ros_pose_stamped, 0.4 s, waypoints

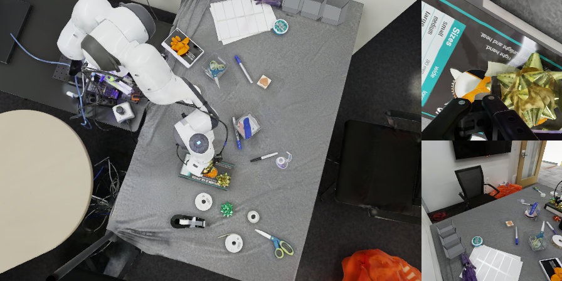R 572 -336 79, 13 -14 -98, 87 50 4, 51. Camera 601 -371 1312, -4 12 -99, 96 30 0
pose: {position: {x: 0.5723, y: -0.3360, z: 0.0786}, orientation: {x: 0.501, y: 0.860, z: -0.029, w: 0.090}}
gripper: {position: 0.0515}

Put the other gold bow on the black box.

pose: {position: {x: 0.5722, y: -0.3270, z: 0.0752}, orientation: {x: 0.497, y: 0.863, z: -0.024, w: 0.088}}
gripper: {position: 0.0122}
